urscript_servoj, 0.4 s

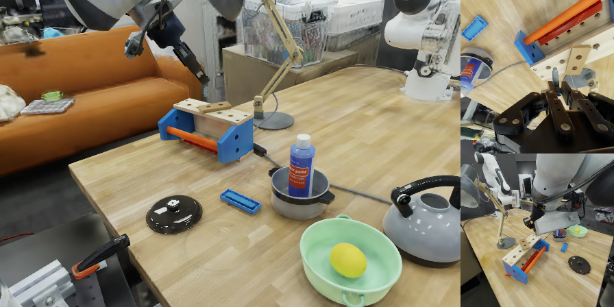R joints 27 13 16 -123 -51 141 96, 505 366 234, 50 -15 -85, 27 96 -1, 18. Camera 169 -337 451, 43 75 -49, 85 -52 -5
servoj([0.4753, 0.2233, 0.2727, -2.1390, -0.8919, 2.4620, 1.6775])
rq_move(202)

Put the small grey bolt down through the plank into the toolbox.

servoj([0.6189, 0.4207, 0.2199, -1.9433, -1.1512, 2.3667, 1.9428])
rq_move(255)
